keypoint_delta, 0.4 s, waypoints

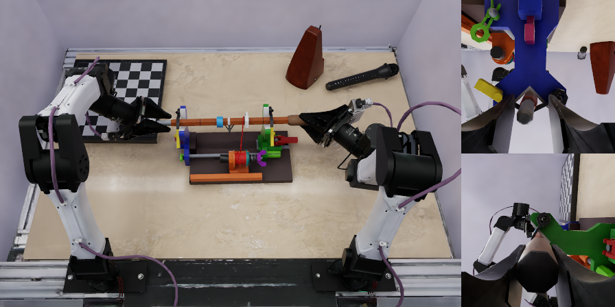R 188 817 545, -71 -3 70, -1 100 4, 29. L -184 825 535, 72 70 -4, 1 4 100, 36. Camera 957, -1 88 48, 100 1 0

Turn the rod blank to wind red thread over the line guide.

R501484501499544507500522492 L499494483497489538499511530
